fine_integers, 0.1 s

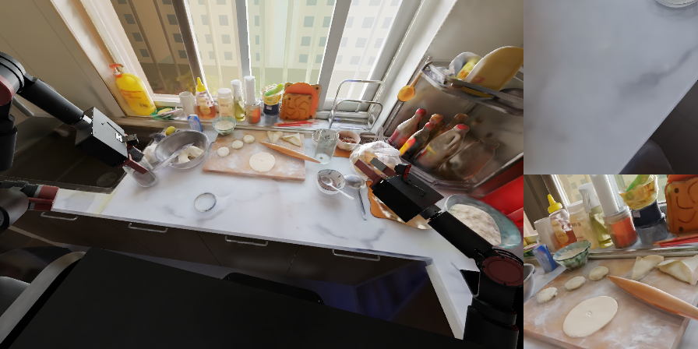R 495 -197 272, 77 64 -1, 59 -73 -35, 70. L 406 464 233, 21 -21 -95, -73 -68 -1, 70. Base. Head 12 50. Camera 109 13 625, 63 14 -76, 21 -98 -1
49486,-19723,27191,-18102,-3070,-15835,7000,40574,46422,23298,27451,-12027,4203,7000,0,0,0,2068,8687

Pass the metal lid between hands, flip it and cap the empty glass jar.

49487,-19729,27184,-18101,-3065,-15836,7000,40572,46424,23294,27451,-12026,4207,7000,966,-149,-19,2067,8679
